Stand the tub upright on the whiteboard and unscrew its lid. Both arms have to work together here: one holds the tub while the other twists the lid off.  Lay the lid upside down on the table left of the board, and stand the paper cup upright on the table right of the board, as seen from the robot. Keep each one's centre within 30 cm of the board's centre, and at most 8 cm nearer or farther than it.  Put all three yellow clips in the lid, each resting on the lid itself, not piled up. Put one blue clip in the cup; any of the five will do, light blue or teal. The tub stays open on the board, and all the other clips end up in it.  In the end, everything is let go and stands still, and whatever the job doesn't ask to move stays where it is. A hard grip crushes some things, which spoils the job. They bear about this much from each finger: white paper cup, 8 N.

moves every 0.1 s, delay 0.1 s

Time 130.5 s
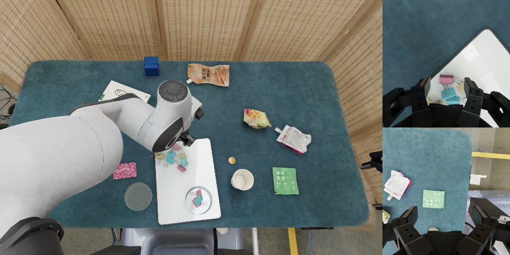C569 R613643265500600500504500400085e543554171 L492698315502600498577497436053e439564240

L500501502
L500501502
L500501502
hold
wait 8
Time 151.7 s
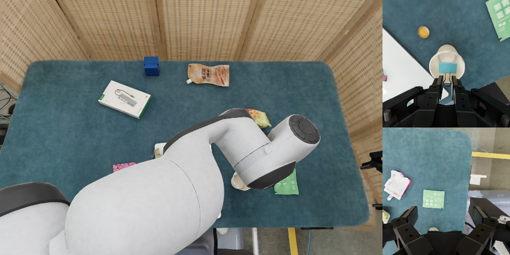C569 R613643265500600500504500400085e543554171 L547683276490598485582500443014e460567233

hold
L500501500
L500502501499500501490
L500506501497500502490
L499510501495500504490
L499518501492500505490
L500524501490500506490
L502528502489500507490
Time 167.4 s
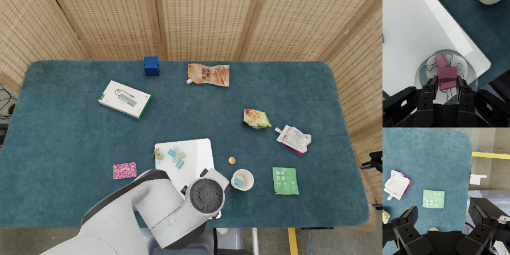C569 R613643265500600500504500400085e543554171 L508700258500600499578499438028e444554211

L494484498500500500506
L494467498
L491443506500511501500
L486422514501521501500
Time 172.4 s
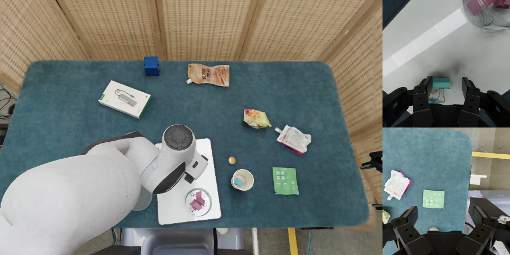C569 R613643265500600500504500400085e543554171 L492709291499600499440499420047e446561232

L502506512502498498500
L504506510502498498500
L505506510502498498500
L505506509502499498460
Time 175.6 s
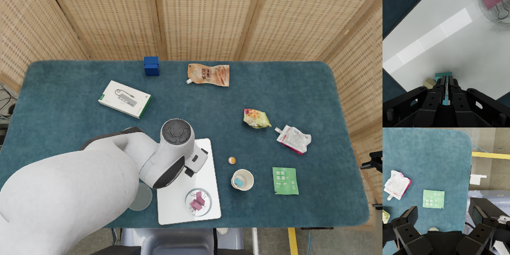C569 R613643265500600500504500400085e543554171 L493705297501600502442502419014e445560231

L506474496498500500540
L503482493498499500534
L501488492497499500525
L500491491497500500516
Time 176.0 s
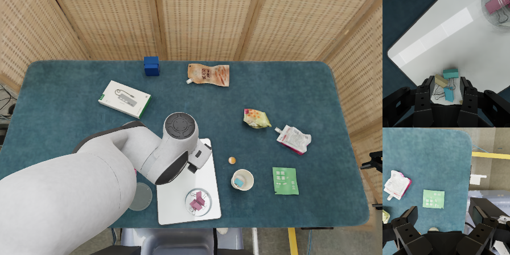C569 R613643265500600500504500400085e543554171 L495701298501600503442503419050e444559229

L500491492497500500507
L500491492
L500491492
L500491493
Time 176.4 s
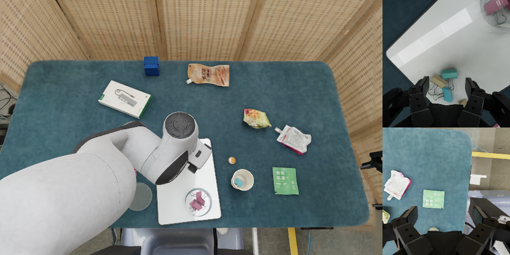C569 R613643265500600500504500400085e543554171 L495701297500600501442501418057e444559228

L500492496
L499495498
L498498499
L498501499
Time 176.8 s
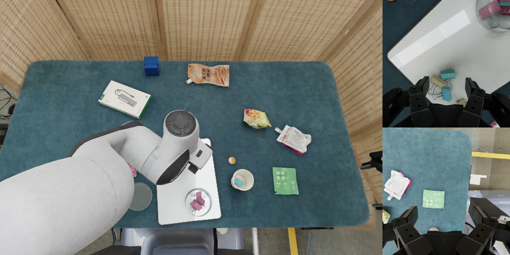C569 R613643265500600500504500400085e543554171 L495698297501600501442501419057e443558227

L499503498
L499503498
L500502499
hold
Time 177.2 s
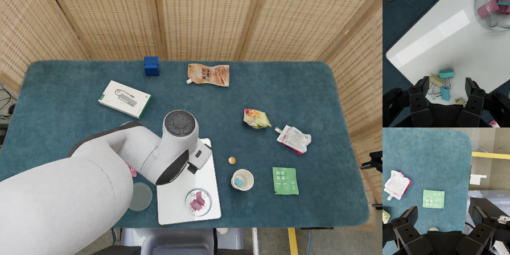C569 R613643265500600500504500400085e543554171 L494699296500600500442500419057e443558227

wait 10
L503502500501498500491
L504504500500496500491
L508509498500492501494
L512514497500487501500
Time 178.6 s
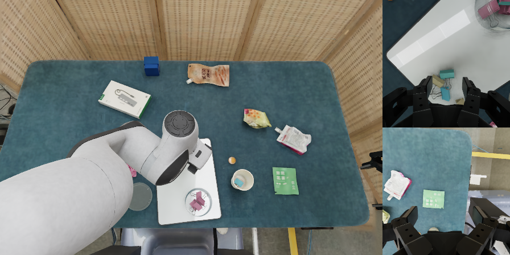C569 R613643265500600500504500400085e543554171 L495699296501600500443501418048e444558227

L514519497499486501500
L513522498499487501500
L509523502500491501500
L506524505500494501500
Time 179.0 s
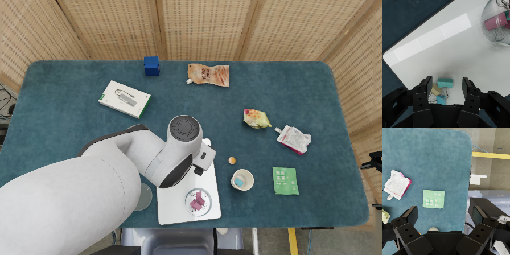C569 R613643265500600500504500400085e543554171 L498703294501600499453500412048e446560230

L503524506501497502500
L501523507501498502500
L501519507
L501515506
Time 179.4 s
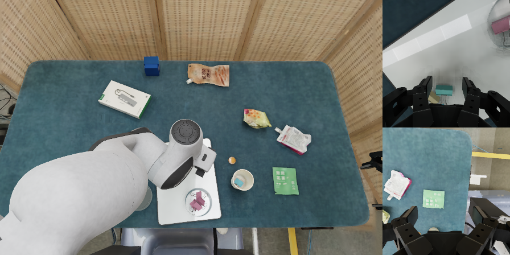C569 R613643265500600500504500400085e543554171 L498709294501600499454500411048e448562233

L501510507
L501506506
L500504507
L498503508
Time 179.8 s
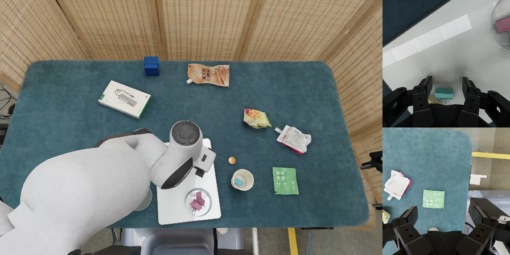C569 R613643265500600500504500400085e543554171 L498711294501600499454500411048e448563235

L494503509
L490503511
L488503511
L488503511
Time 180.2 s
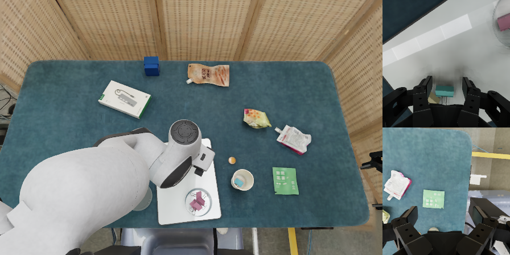C569 R613643265500600500504500400085e543554171 L497711295501600499455500410048e448563235

L490503509
L493503508
L495503506
L496503505
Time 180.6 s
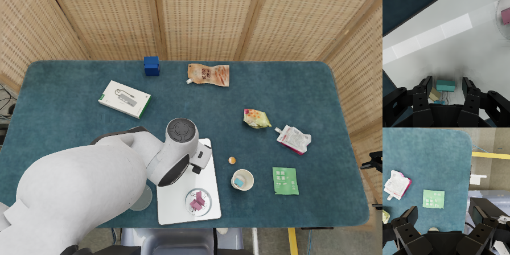C569 R613643265500600500504500400085e543554171 L495711296501600499457500410048e448563235

L496503505
L496503505
L497503505501501501460
L498502504500500501460
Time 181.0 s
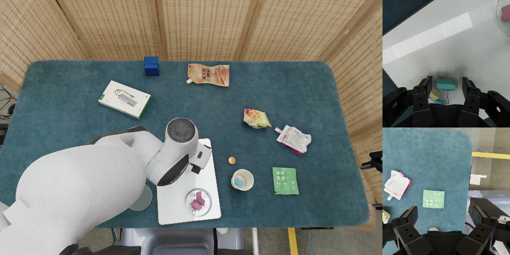C569 R613643265500600500504500400085e543554171 L494711297500600500455500411044e448563236

L500502502500500500460
L501501501500499500466
L501501500500500500471
L501501500500500500471
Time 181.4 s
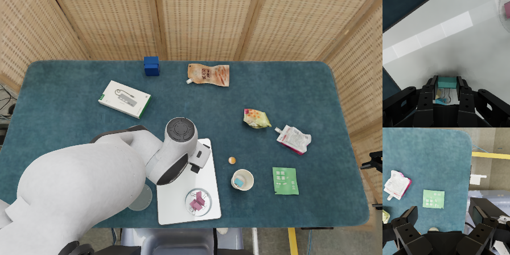C569 R613643265500600500504500400085e543554171 L494711297500600500455500411029e448564236

L501501500500499500471
hold
hold
hold
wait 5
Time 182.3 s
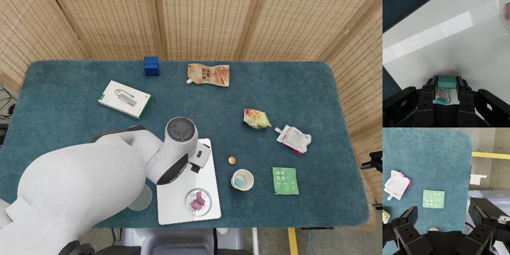C569 R613643265500600500504500400085e543554171 L494711298500600500456500410029e448564236

L500480499
L500460499
L504434487
L507411473
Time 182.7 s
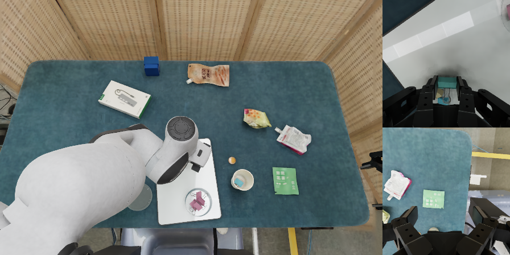C569 R613643265500600500504500400085e543554171 L495707299500600501456501410029e446561232

L516422442
L521442415
L522467395
L520485388
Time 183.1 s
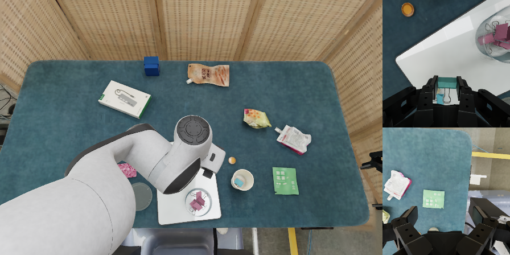C569 R613643265500600500504500400085e543554171 L505689283502600501456502410029e442555217

L510491412
L501492439
L493494469
L489496486
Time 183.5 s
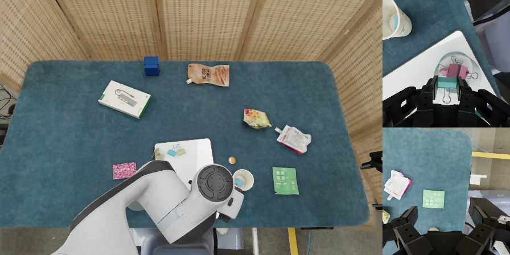C569 R613643265500600500504500400085e543554171 L511689261500600500455500411029e440552206

L489512493
L490526495
L491534495
L492538496
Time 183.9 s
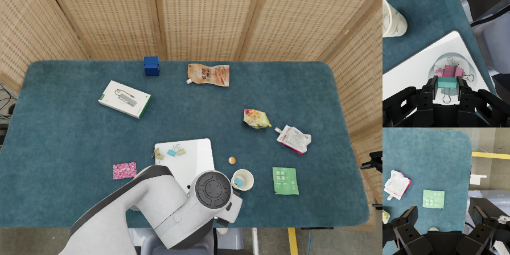C569 R613643265500600500504500400085e543554171 L510694260500600501456501410029e442553208

L494527497
L495515499
L495505500
L495499501
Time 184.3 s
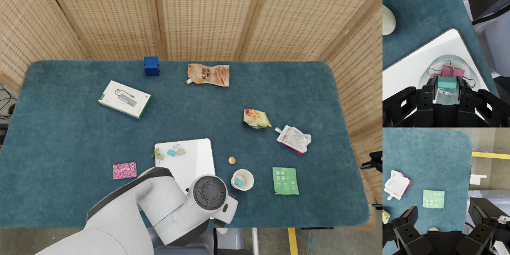C569 R613643265500600500504500400085e543554171 L510700259501600500456500410029e445554213

L494500500
L493501499
L493501499
L493501499
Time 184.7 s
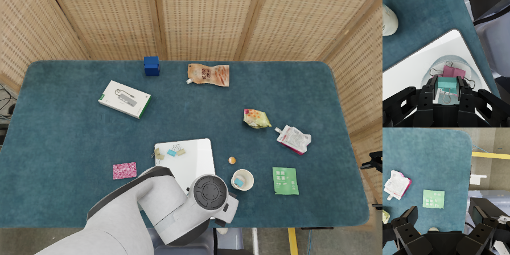C569 R613643265500600500504500400085e543554171 L510700259501600500456500410029e445554213

L495499499500501501514
L498498500500501501506
L495485499500501501506
L493471499
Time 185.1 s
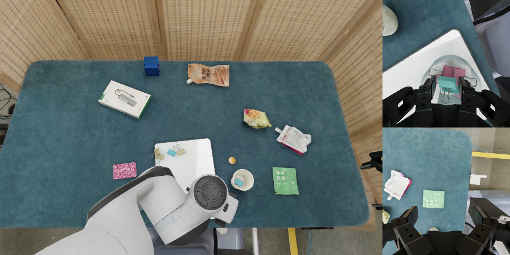C569 R613643265500600500504500400085e543554171 L510700260501600500456500410035e444554212

L490447505500504501500
L488426511500508501500
L481431532500519501500
L474444550500529501500
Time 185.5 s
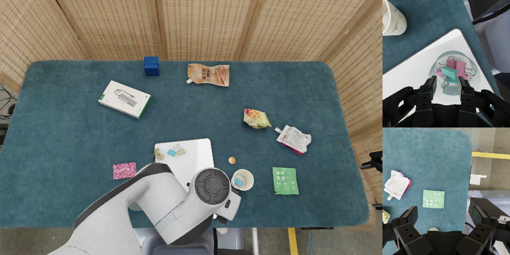C569 R613643265500600500504500400085e543554171 L510687264500600501451501413035e440552207

L466467569499538501500
L463486581497545501500
L466496579497544502522
L472501574496542503522
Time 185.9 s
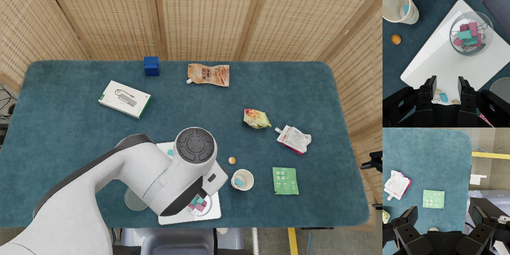C569 R613643265500600500504500400085e543554171 L499678287502600503422503438038e437552208

L484508550496531503518
L494513530496522502509
L501531511497514502500
L503547502497509501500
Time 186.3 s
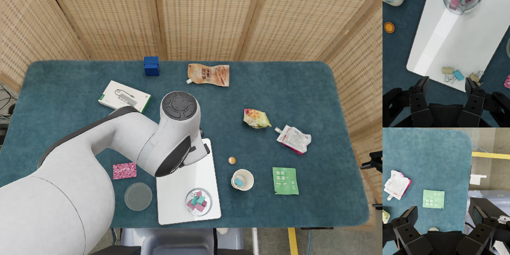C569 R613643265500600500504500400085e543554171 L495683301500600501409501458057e440555220

L503550500499506500500
L503548499499505500500
L501530499499504500500
L500513500
